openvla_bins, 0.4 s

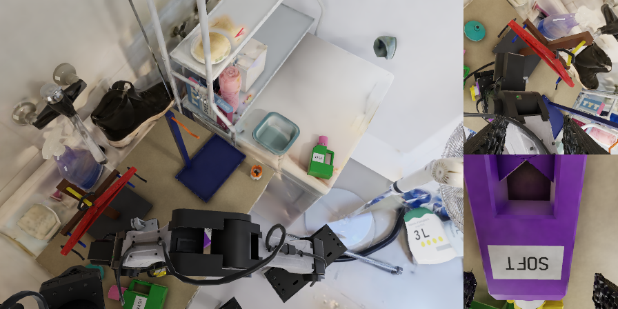R -203 288 826, 1 39 92, 96 -25 9, 83. L -226 190 440, -44 -13 89, -5 -98 -17, 42. Camera 987, 0 -39 -92

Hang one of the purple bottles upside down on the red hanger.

129 129 131 128 129 127 227 128 128 128 128 128 128 115
